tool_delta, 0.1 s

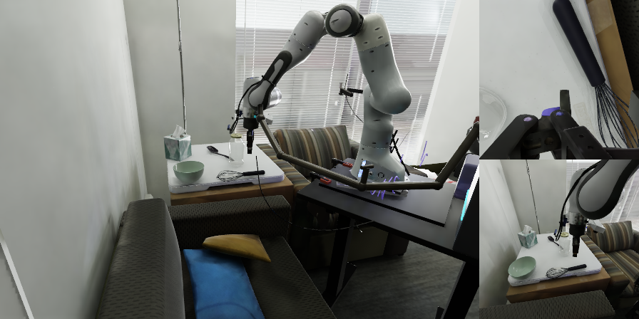R 56 442 1256, -1 100 -1, -8 -1 -100, 51. Camera 584, 0 36 93, 100 -1 0

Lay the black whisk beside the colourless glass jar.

R495501518501495472501
